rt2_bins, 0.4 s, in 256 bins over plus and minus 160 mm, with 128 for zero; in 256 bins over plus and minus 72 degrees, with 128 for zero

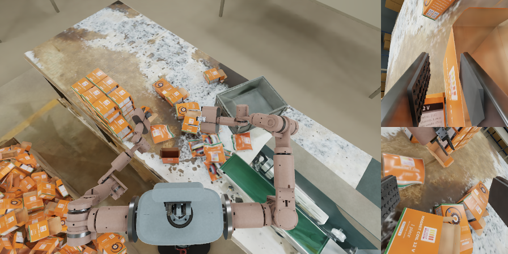R 581 -60 243, 39 80 -45, 82 -8 56, 82. L 725 248 103, 88 -1 -47, -44 -40 -80, 26. Camera -104 -18 1376, 48 -3 -88, -3 -100 2

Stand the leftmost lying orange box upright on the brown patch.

0 128 128 128 128 128 128 1 128 132 132 119 126 131 228
